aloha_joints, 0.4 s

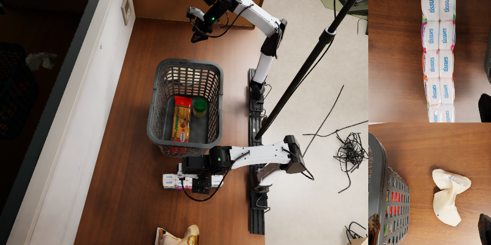R joints -22 92 111 -78 -21 -15, 361 -333 345, 58 15 -80, 3 -99 -17, 83. L joints 9 82 74 -69 2 4, 291 293 195, 24 0 -97, 8 -100 2, 97. Camera 324 595 1235, 3 -47 -88, -99 -11 2
[0.154, 1.433, 1.293, -1.200, 0.036, 0.067, 1.00, -0.391, 1.611, 1.943, -1.360, -0.370, -0.270, 0.86]

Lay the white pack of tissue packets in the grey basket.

[0.014, 1.528, 1.040, -0.908, -0.022, -0.121, 1.00, -0.391, 1.611, 1.943, -1.360, -0.370, -0.270, 0.87]
